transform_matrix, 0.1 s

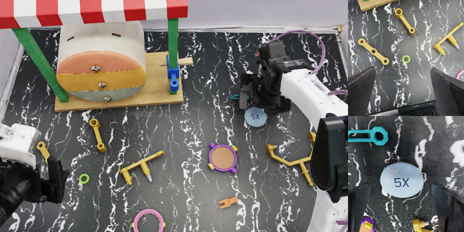R 432 -233 35, 30 1 -96, -1 -100 -2, 89. L 173 278 238, 81 -16 -56, -20 -98 -1, 79. Camera -7 10 853, 44 1 -90, 3 -100 0
right matrix: 0.955 -0.010 0.295 0.432 -0.014 -1.000 0.014 -0.233 0.295 -0.018 -0.955 0.035; gripper: 0.089
left matrix: 0.546 -0.200 0.814 0.173 -0.116 -0.980 -0.163 0.278 0.830 -0.005 -0.558 0.238; gripper: 0.079

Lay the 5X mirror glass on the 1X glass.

right matrix: 0.965 -0.001 0.262 0.427 -0.003 -1.000 0.006 -0.234 0.262 -0.007 -0.965 0.015
left matrix: 0.546 -0.201 0.814 0.173 -0.117 -0.980 -0.163 0.279 0.830 -0.007 -0.558 0.238; gripper: 0.078
